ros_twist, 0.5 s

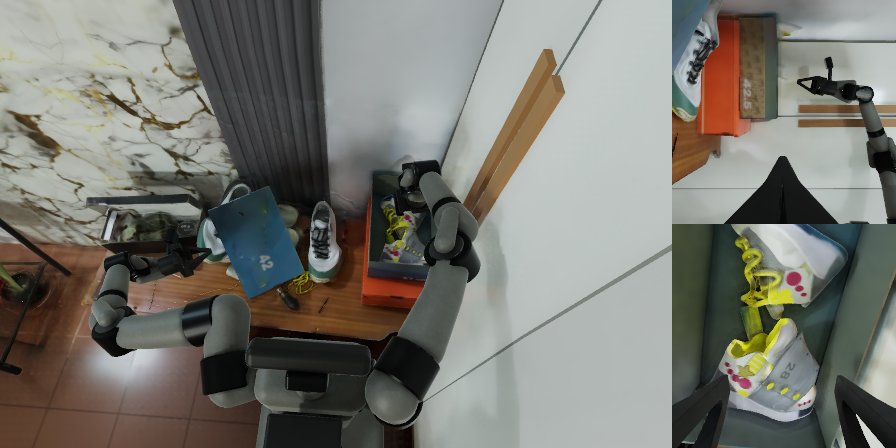R 523 -226 337, 19 -4 -98, 19 -98 8, 66. L 368 364 268, 45 -89 1, 0 1 100, 0. Camera -117 -41 1346, 49 3 -87, 8 -100 1

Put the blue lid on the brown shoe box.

right_twist: {linear: {x: -0.014, y: 0.061, z: 0.160}, angular: {x: 0.11, y: 0.13, z: 0.47}}
right_gripper: {position: 0.068}
left_twist: {linear: {x: 0.000, y: 0.000, z: 0.000}, angular: {x: 0.00, y: 0.00, z: 0.00}}
left_gripper: {position: 0.000}
